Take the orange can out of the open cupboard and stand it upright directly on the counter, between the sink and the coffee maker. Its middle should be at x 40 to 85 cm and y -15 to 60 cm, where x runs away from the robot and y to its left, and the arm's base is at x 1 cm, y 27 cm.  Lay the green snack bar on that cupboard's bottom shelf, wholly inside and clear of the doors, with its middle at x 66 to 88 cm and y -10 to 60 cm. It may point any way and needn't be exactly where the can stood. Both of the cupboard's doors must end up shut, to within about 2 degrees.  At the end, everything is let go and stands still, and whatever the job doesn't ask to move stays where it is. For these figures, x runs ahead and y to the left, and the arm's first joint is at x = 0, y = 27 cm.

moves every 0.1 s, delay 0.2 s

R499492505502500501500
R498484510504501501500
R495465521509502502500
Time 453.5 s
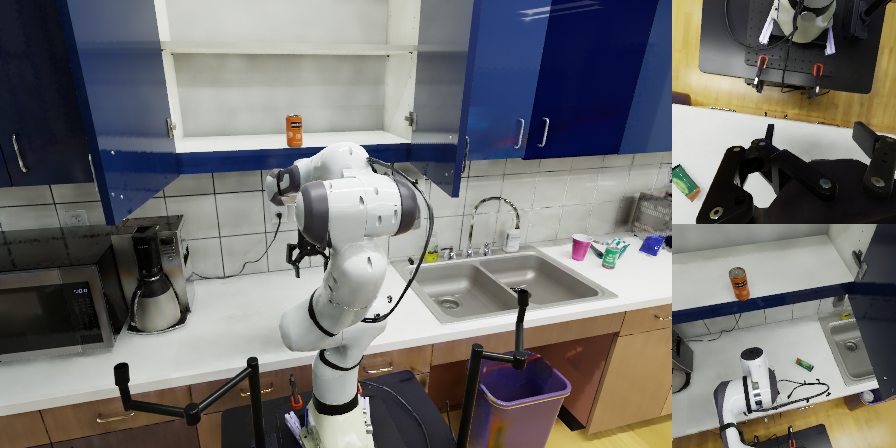C521 R483644507505596472410492458087e511555413

R493450530512503503500
R492435537516504504500
R491426540517505505500
R490422541518505505500
R490422542518506505500
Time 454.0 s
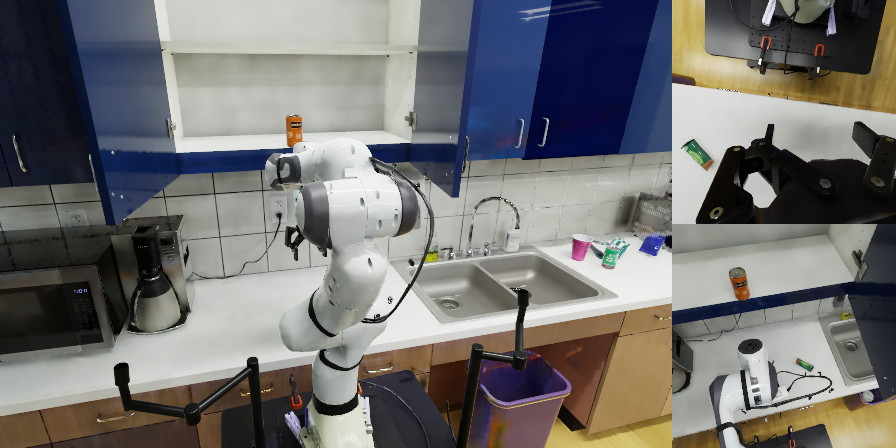C521 R481630517501599485409495459087e511555412

R489423542517506505500
R488424543517506505500
R487424546517505505500
R485425548517505505500
R485426550517505505500
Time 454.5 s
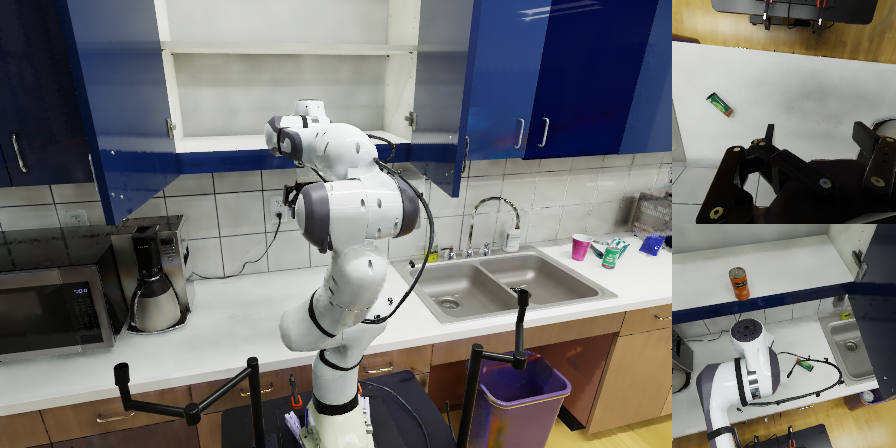C521 R478605531495600507407498463087e511555412

R485426551517505505500
R485426552517505506500
R485426552517505506500
R486426552517505506500
R486426552516505505500
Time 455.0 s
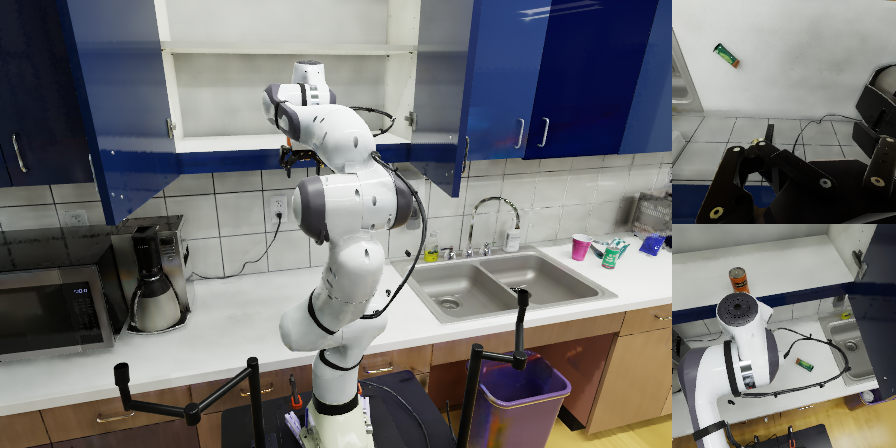C521 R474574549489594533405501468087e509553418

R487431550515505505500
R488435548514505504500
R489444543512504504500
R491451538511504503500
R493462532509503502500
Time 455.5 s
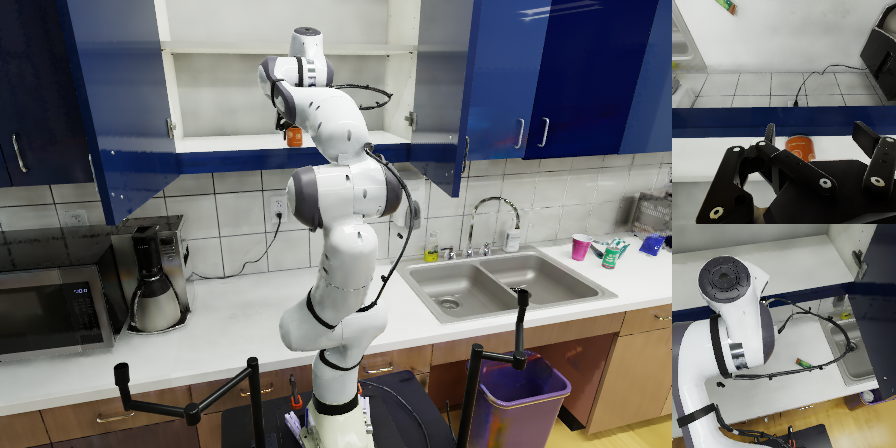C521 R470547564486584553404500473087e505551427

R494470526507503502500
R496480520505502501500
R498486515503502500500
R499493511
R499496509
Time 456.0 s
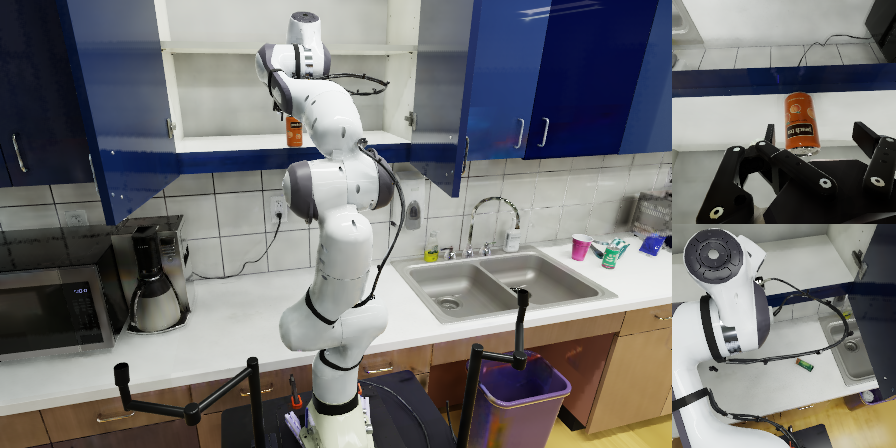C521 R467535572484578561403500475087e503550434

R499499507
R499500506
R500500505
R500500505
R501500505
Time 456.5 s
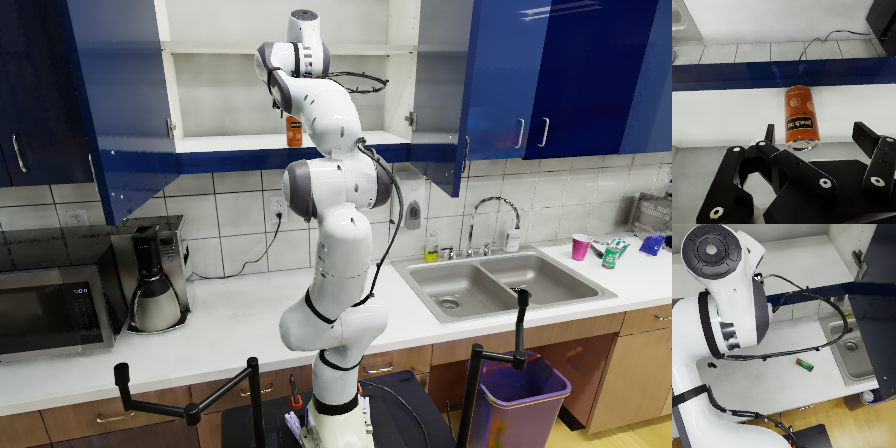C521 R467533573484577562403500475087e502550436

R501500504
R501500502
hold
hold
hold
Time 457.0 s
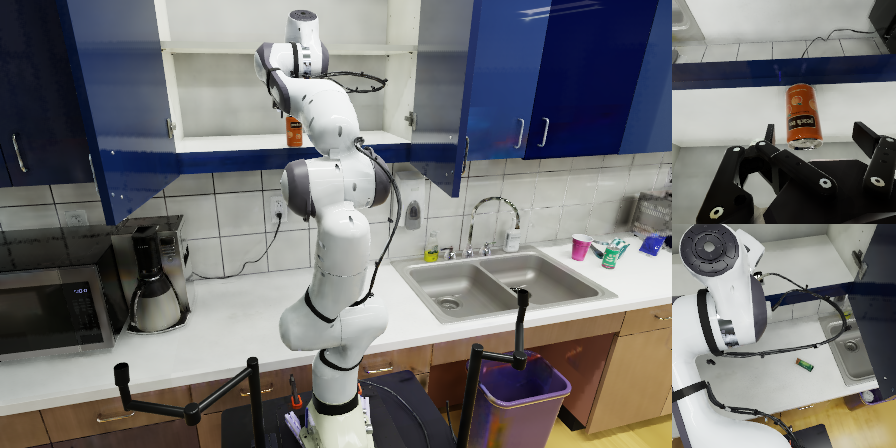C521 R467534575485577562403500476087e502550437

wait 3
R498505506
R497508512
R495515525
R493520536
R492521540
R492521540
R494515533
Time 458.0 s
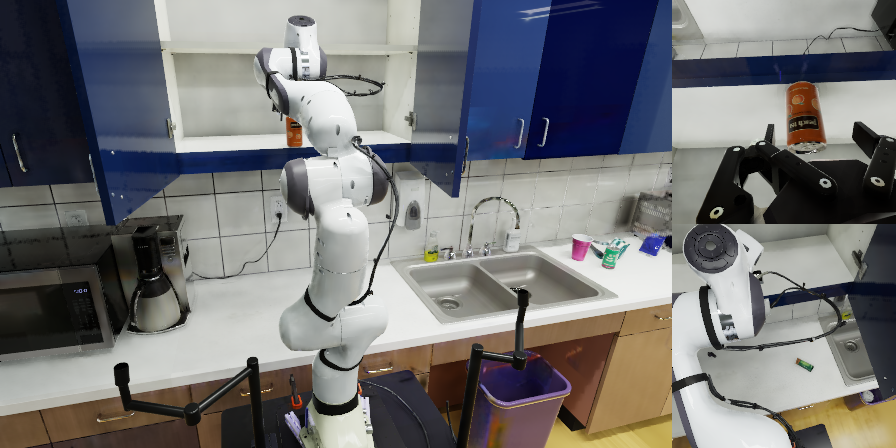C521 R466536579486577562403501477087e501550440

R495509526
R497503517
R498500511
R499498507
R500498504
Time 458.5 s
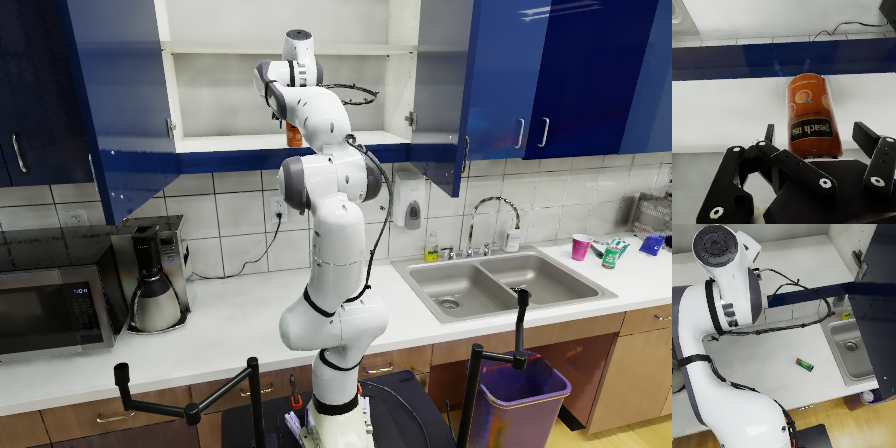C521 R463544591486578562403501477087e498551448

R500498503
R499498503
R499499503
R499499503
R499499503
R499500502
hold
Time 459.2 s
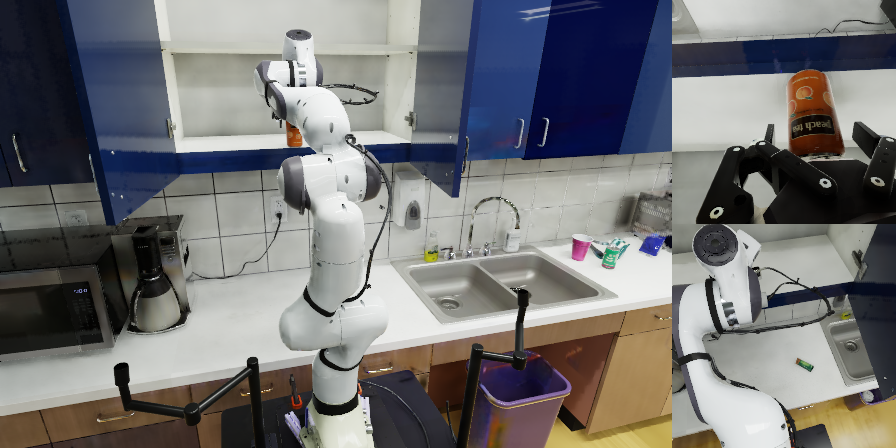C521 R463543592486577562403501477087e498551448

hold
hold
hold
hold
hold
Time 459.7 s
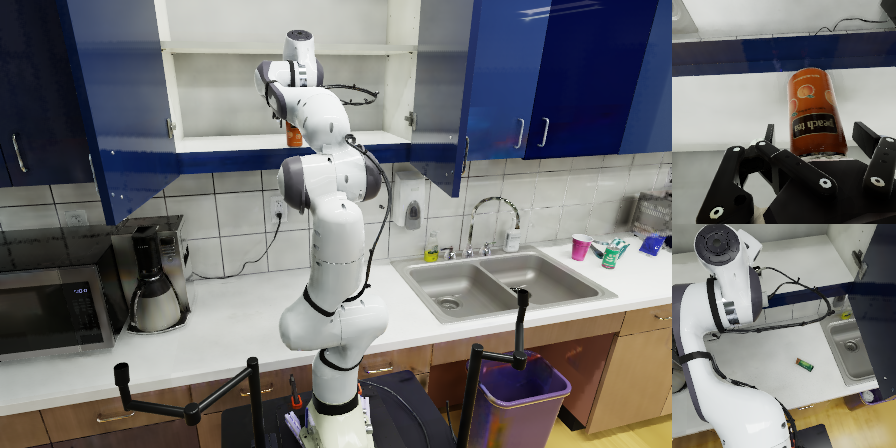C521 R463543592486577562403501477087e498551449

hold
R500500499500500500460
R501499500500500500460
R501499500500500500460
R501499499500500500460
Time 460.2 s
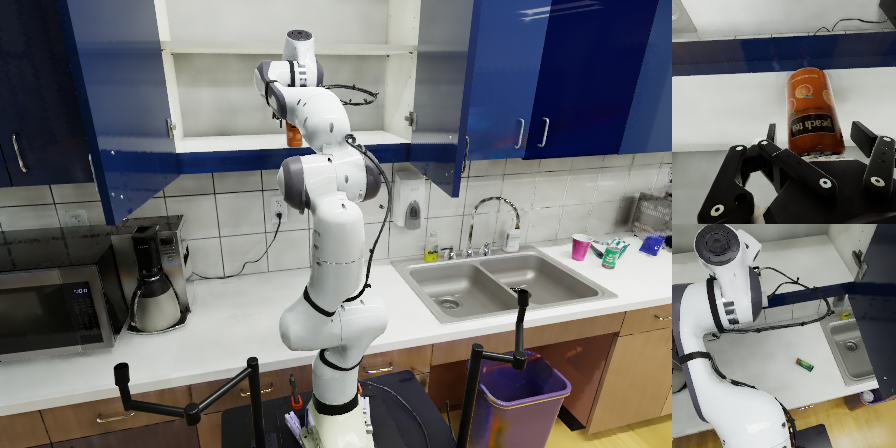C521 R463543592485577562403500477084e498551449

R500499499500500500460
R500500499500500500460
R500500499500500500460
R500500499500500500460
hold
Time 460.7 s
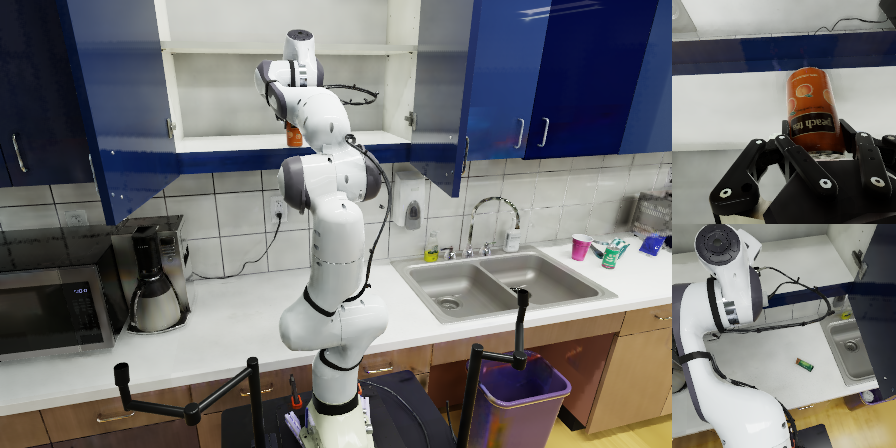C521 R463543592485577562403500477056e498551449

hold
R501492495
R502483490
R505479474500496500490
R508478460500492500490
R513483443500487500490
R516489430500484500490
R516506430500482500490
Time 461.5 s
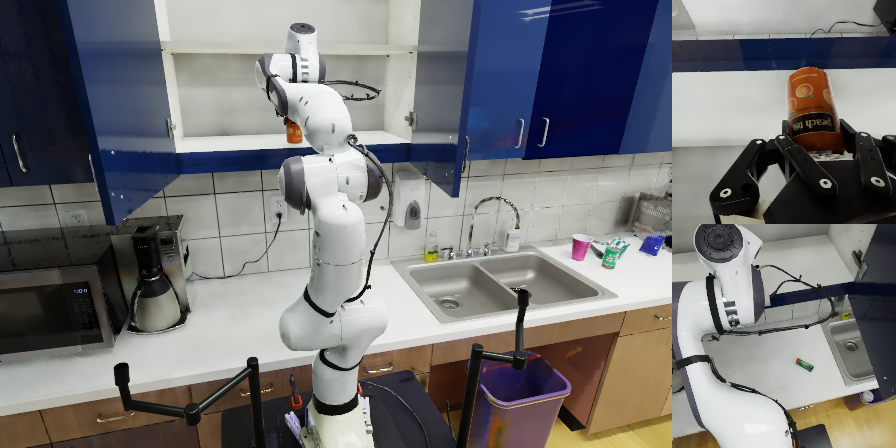C521 R464538587482577562404500472056e500551446

R514521434499482500490
R510545451499481500490
R506562465499480500490
R502579482500479500490
R500588493501479501490
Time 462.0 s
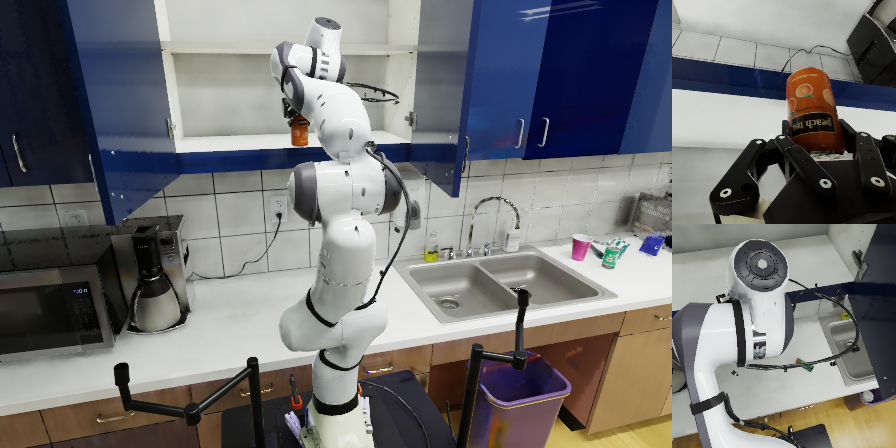C521 R469538569471577557411500454056e506551430

R498593498502479501490
R497593499502479501490
R497590499503478501490
R497587500503478502490
R497584503503481502490
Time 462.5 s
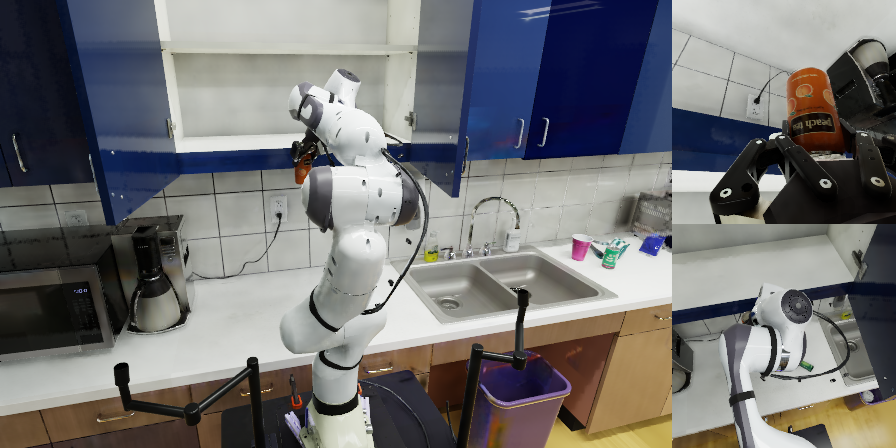C521 R471573568456578543429499429056e513552424

R497583507503485501490
R496582512503489501490
R495582516502492500490
R495582519502493500490
R496582521502494500490
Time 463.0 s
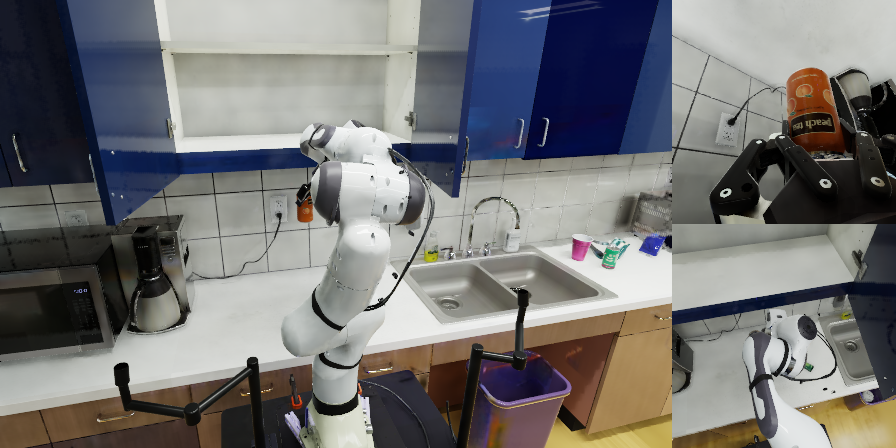C521 R471607570446577533446499416056e516552430

R497581524502495500490
R498581526502495499490
R499582527502495499490
R499582528502495498490
R499583530502495498490
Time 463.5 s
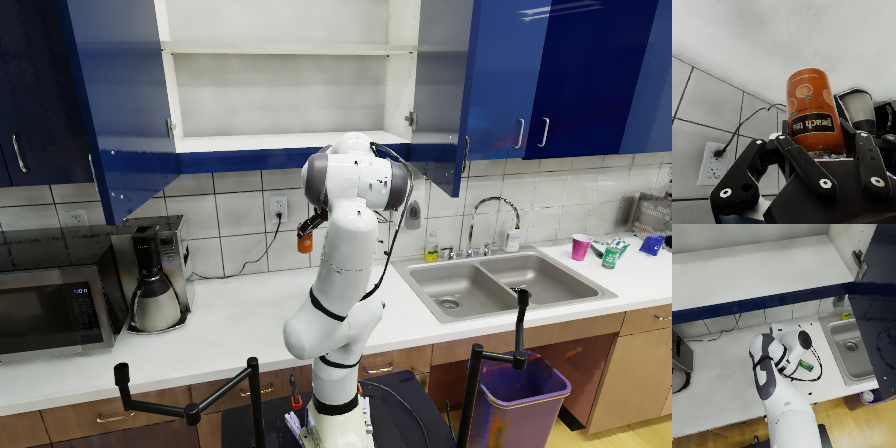C521 R469639577442576529453498412056e509551446

R500582532502495497490
R499580530501495497490
R498578525501495498490
R499569519500496499490
R498561514
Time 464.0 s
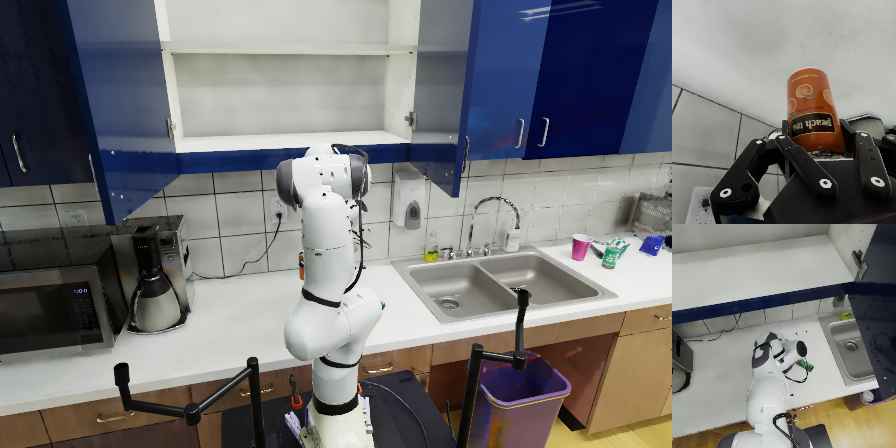C521 R469672583442577527458500409056e492556468

R497546511
R496535510
R496525508501499503490
R495520507501500503490
R495516506501500503490
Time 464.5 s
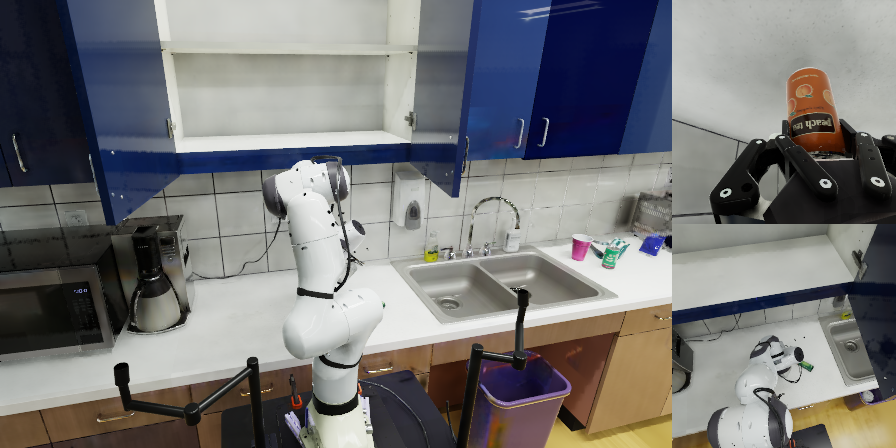C521 R470694586444579525460500408056e482566483

R495514505501499503490
R495512505501499503490
R495510504501499503490
R495507504501500503490
R495504504500500504490
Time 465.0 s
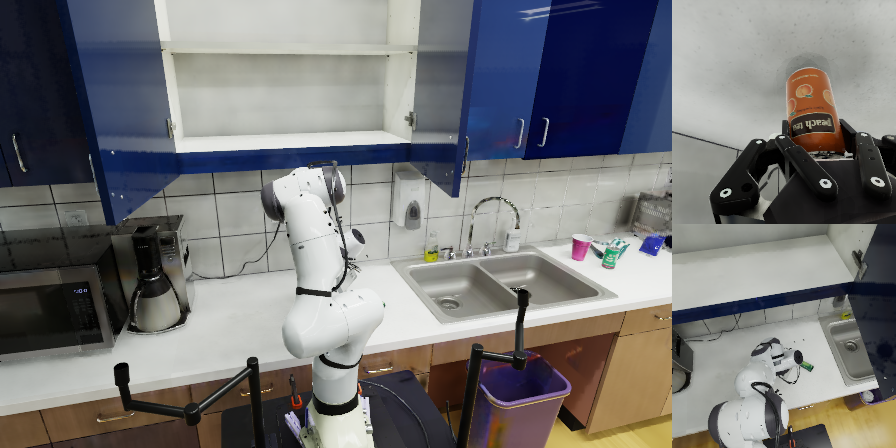C521 R470702586444579525460501408056e480570488

R495500504500500504490
R495499503500499503490
R495499502
R495499502
R495499501
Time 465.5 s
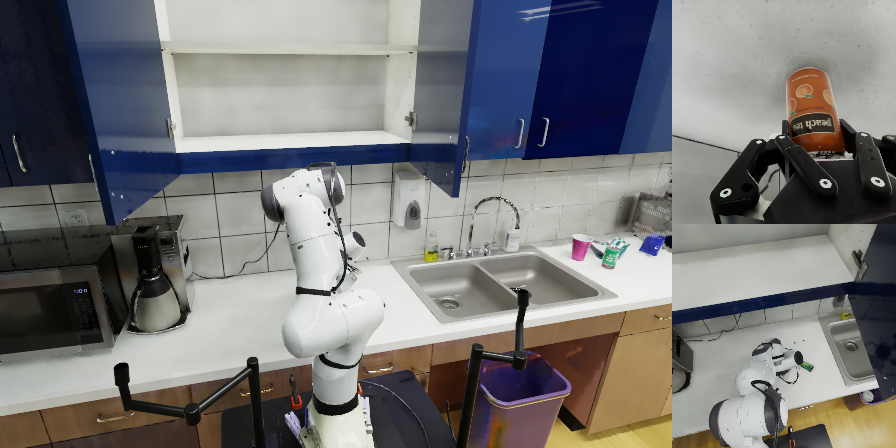C521 R470704587443578526460501409056e479572490

R495499501
R496499500
R497499500
R498499500
hold
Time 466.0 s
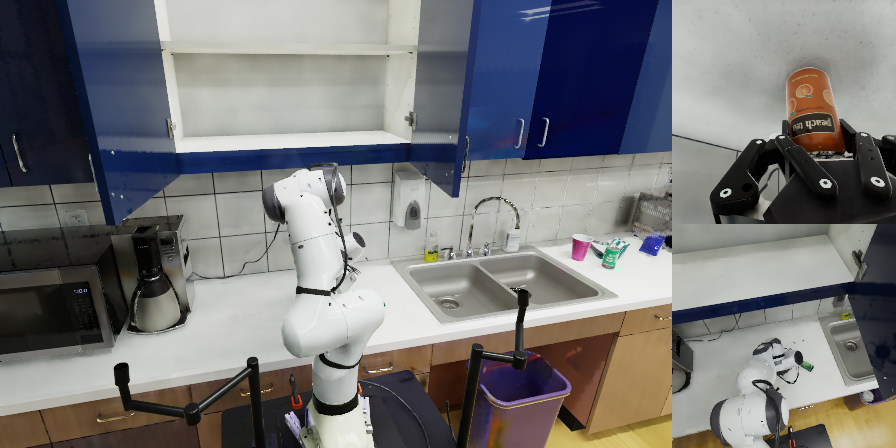C521 R469704587442577525460500408056e480572490

hold
hold
hold
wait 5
R501499499500500500531
R501498499500500500531
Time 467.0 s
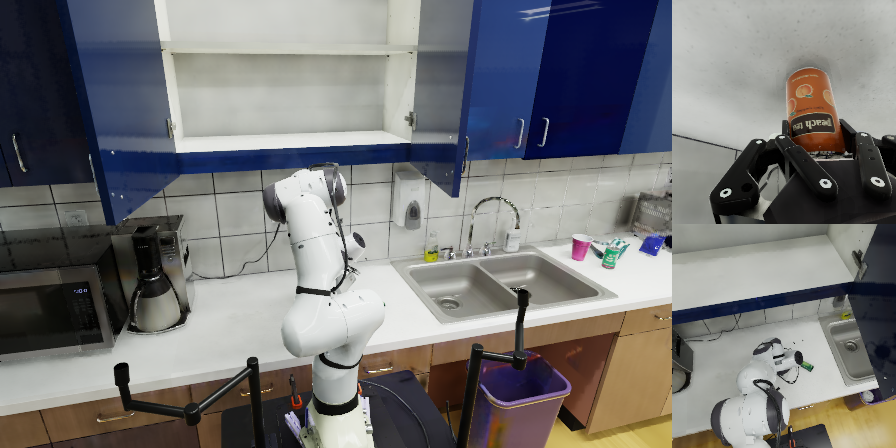C521 R469704588441577525460500408056e480572490

R501498499500500500531
R501498499500500500523
R509495494500501500513
R517491490
R536483482
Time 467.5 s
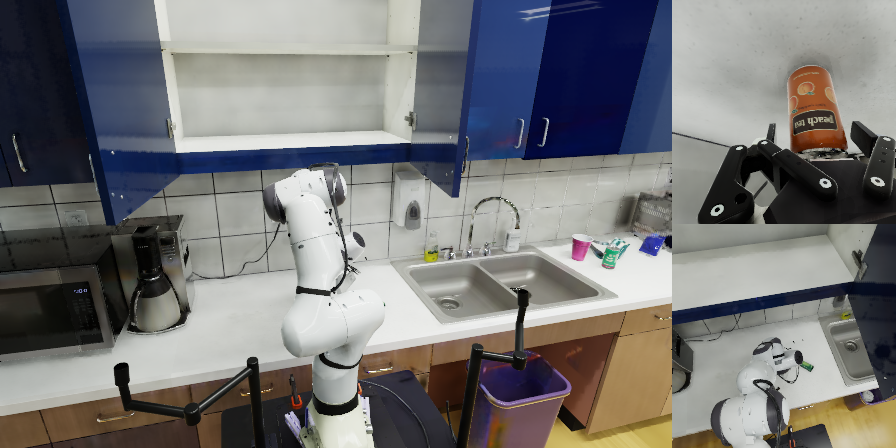C521 R469704588441577526460500408084e480572490

R551476474
R567476473499500500500
R577478475499500499500
R581490483498501498500
R582501490498501497500
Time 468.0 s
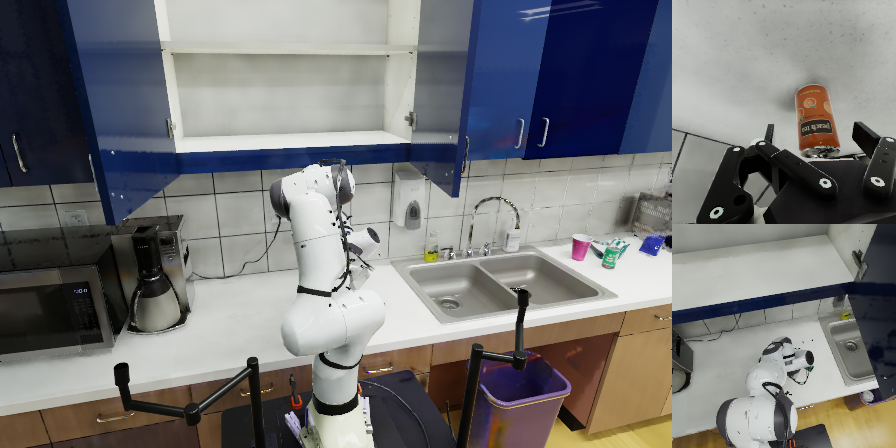C521 R485698585443578526459501409087e487569488

R580510497497501496500
R581516504497500495500
R577520508497500495500
R574523510496499494500
R564524510496499495500
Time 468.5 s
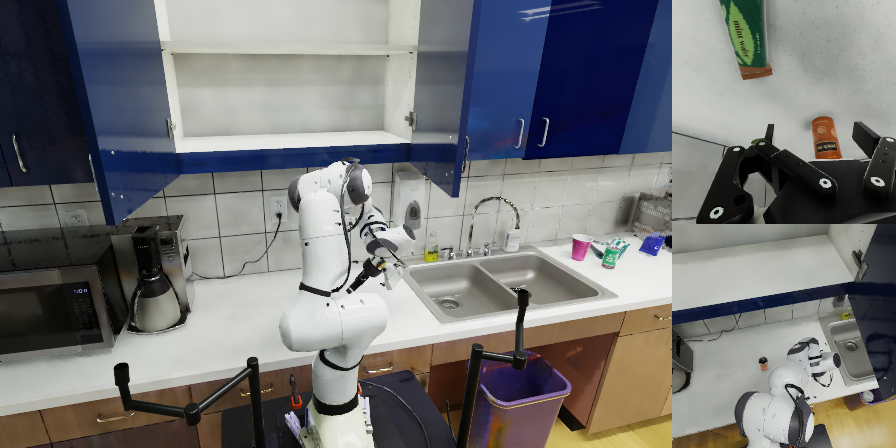C521 R517696583446579527456501410087e497569490

R556522510496499495500
R543519509497498496500
R534517508497498496500
R523514506497498497500
R515512504498498497500
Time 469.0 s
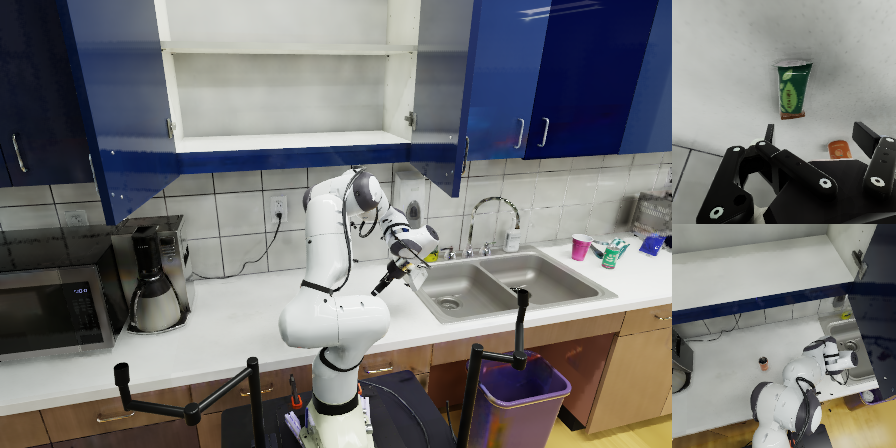C521 R538700585449582527455501411087e504576498

R507510503498498498500
R503508502498498498500
R502507501
R501507500
R501507500
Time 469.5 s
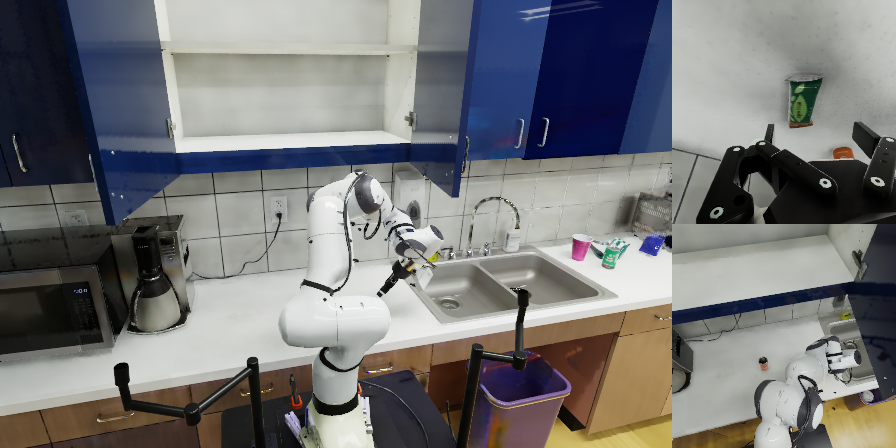C521 R544702586451583526455501411087e506579500

R501507500
R501506500
R500503500
hold
hold
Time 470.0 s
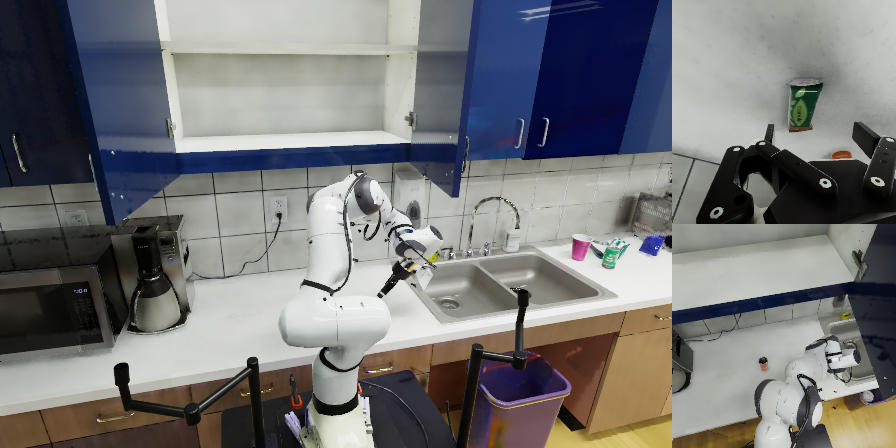C521 R545703586451584524456500410087e506580502

R500498500
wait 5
R494508503
R488516506500499501500
R481528510
R476539515500498501500
R479540517
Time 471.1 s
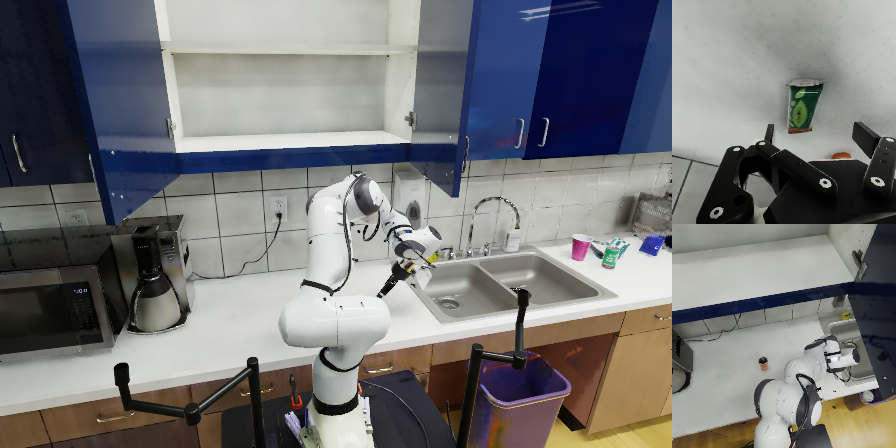C521 R543705587451584522458499409087e505582503

R484538517
R492528515503501499500
R497518513503501499500
R501510511504501499500
R502505510504501499500
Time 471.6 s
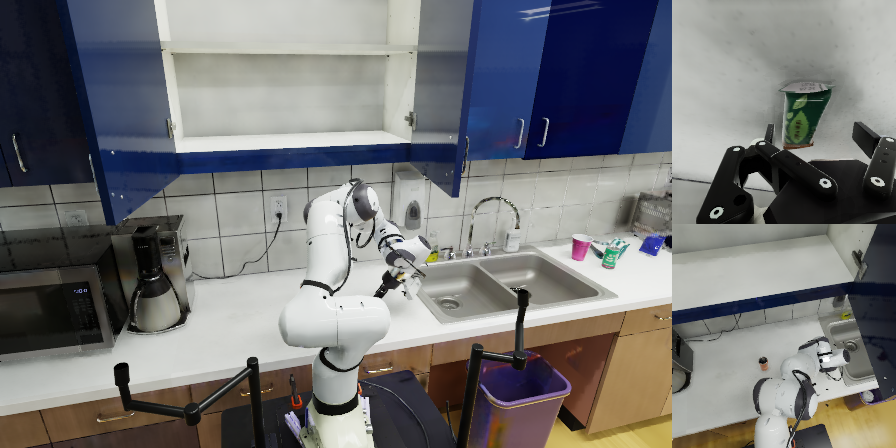C521 R535716589449584519460496409087e504587507

R502504509504501499500
R502504508504501499500
R502505508504501499500
R502505507504501499500
R501505505503501500500
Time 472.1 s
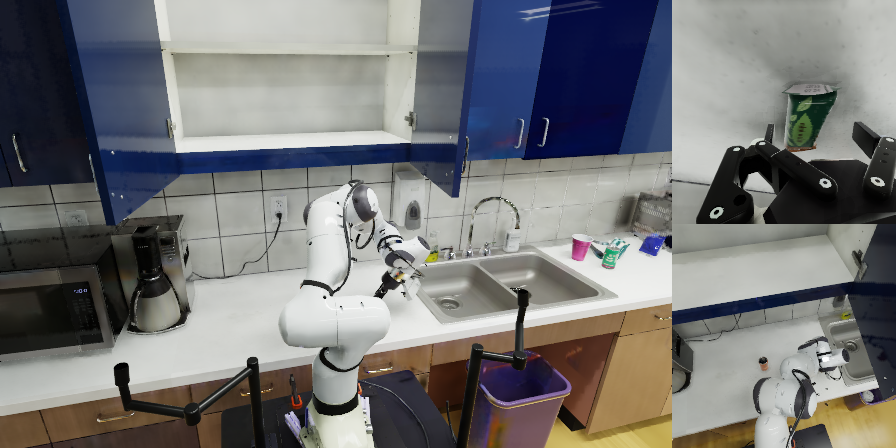C521 R535717589450584519460497409087e503588507

R501504503
R501502501
hold
hold
hold
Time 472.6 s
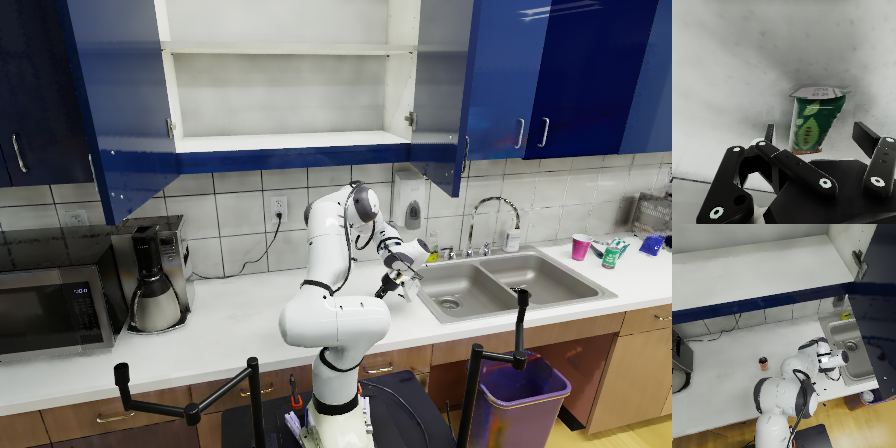C521 R535718591451584522459500409087e504589508

R499498501
hold
hold
hold
hold
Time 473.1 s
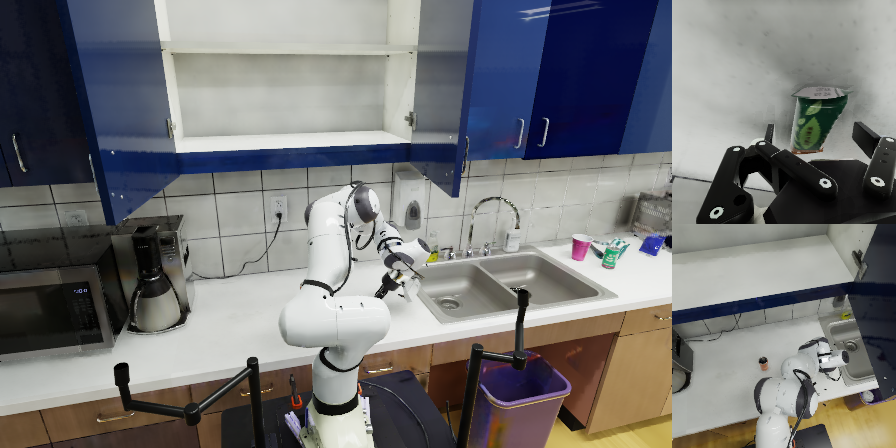C521 R536718591450584522459500409087e504589508

R499499499500500500460
R499499499500500500460
R499499499500500500460
R499499499500500500460
R499499499500500500460
R499498499500500500460
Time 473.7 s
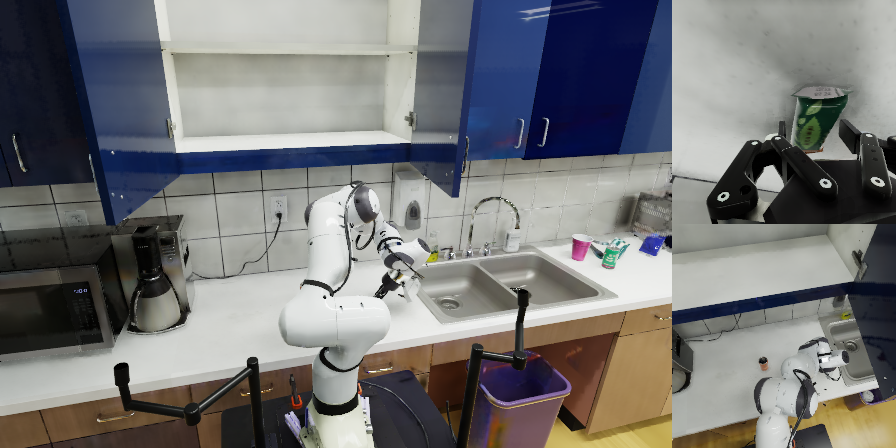C521 R536718592450584523459500409058e504589508

R499498499500500500460
R499498499500500500460
R499498499500500500460
R499498499
R499498499
